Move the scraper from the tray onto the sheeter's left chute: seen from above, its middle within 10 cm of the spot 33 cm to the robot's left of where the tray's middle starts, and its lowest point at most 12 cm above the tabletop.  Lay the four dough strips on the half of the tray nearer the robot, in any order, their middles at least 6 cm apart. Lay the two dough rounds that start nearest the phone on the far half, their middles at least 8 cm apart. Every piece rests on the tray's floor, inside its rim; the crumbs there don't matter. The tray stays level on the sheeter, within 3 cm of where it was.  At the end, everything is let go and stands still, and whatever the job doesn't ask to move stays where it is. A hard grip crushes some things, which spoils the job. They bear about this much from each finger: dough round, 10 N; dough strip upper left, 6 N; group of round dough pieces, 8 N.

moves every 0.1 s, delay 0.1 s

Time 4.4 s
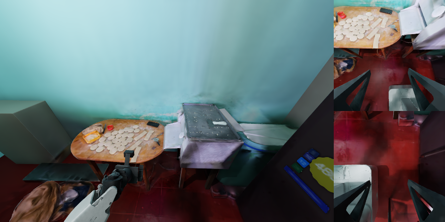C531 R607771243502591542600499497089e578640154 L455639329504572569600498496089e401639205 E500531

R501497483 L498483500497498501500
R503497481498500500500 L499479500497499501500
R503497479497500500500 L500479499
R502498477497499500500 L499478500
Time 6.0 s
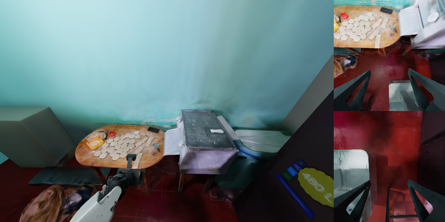C531 R609798223502594535600499496089e578649167 L456649328503577564600499496089e401641205 E500531

R499499494 L498495501
R498500493 L498496500
R499500494 L498495500
R499499496 L499496500
R499499497 L499497500
R499499498
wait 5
E591634
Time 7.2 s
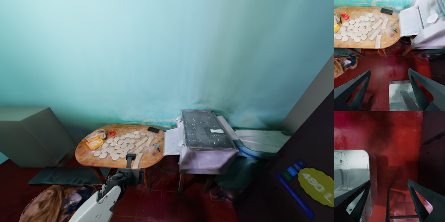C531 R609798223502594535600500496089e578649167 L455648329503576564600499496089e400641206 E504538

E591634
E553587
E510520
hold
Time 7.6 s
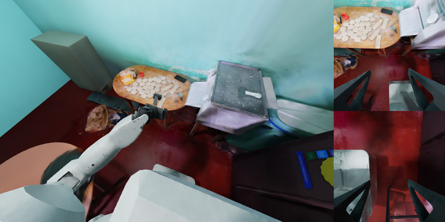C559 R600791190512594533594500466089e554641146 L486641337523576560594499466089e396634237 E518558

hold
B505501497
B510502495
B515503494
B518504493
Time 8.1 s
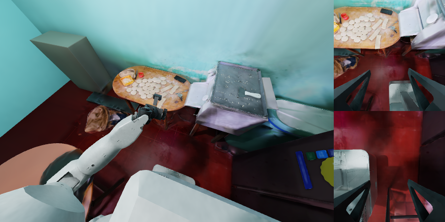C558 R600791190512594533594500466089e554641147 L487641338523576560594499465089e396634238 E518558

R501499501 B519505493
R501499501 B519505493
B519505494
B519505493
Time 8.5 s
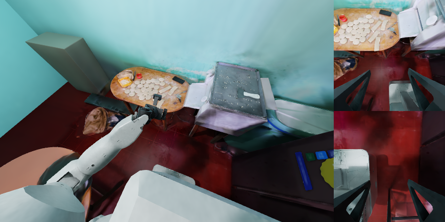C558 R602790188512594533594500466089e556641145 L488640336523576560594499465089e398633236 E518558

B519505493
B519505493
B520505493
B520505493
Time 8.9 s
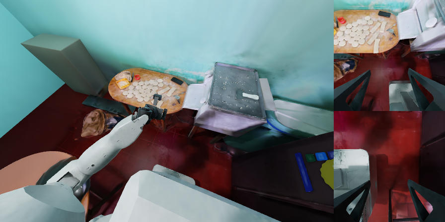C559 R601791191512594533594500466089e555641147 L487641339523576560594499466089e397634238 E518558

B520505494
B519505494
B519505493
B519505493
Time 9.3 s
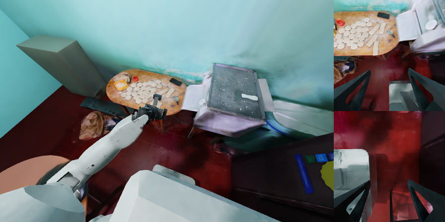C559 R600792191512594533594500467089e555643148 L486642338522576561594499466089e397635237 E518558

B519505493
B519505493
B519505493
B519505493
